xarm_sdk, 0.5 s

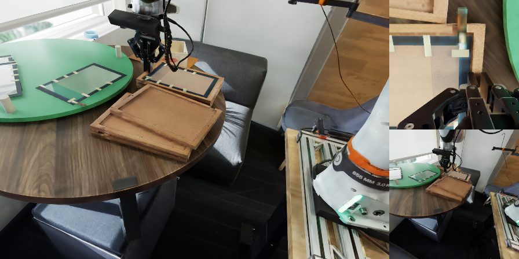R 652 -113 57, 0 0 -100, 100 3 0, 12. Camera 295 485 391, 21 -74 -65, -93 -36 12
arm.set_servo_cartesian([652.4, -113.0, 57.3, 179.9, -0.3, 91.9])
arm.set_gripper_position(117)

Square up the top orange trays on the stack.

arm.set_servo_cartesian([650.5, -118.2, 61.8, 180.1, 0.2, 91.7])
arm.set_gripper_position(0)
